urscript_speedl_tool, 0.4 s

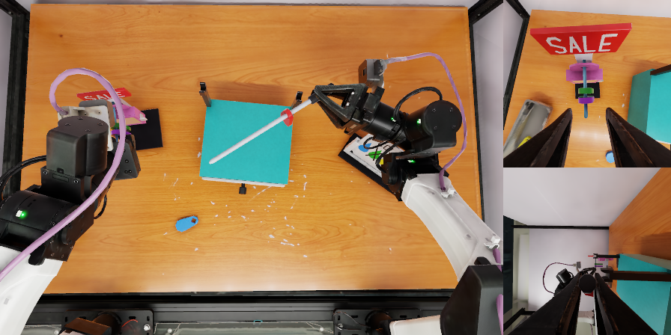R 131 540 176, -91 0 41, 0 100 -1, 14. L -239 578 93, -8 84 53, 99 2 12, 44. Camera 755, 2 100 8, 100 -2 0

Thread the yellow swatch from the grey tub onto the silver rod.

speedl(in_tool([0.000, 0.000, 0.000, 0.00, 0.00, 0.00]), a=5) # right
rq_move(255) # right
speedl(in_tool([-0.096, -0.111, 0.009, 0.12, -0.31, 0.33]), a=5) # left
rq_move(148) # left
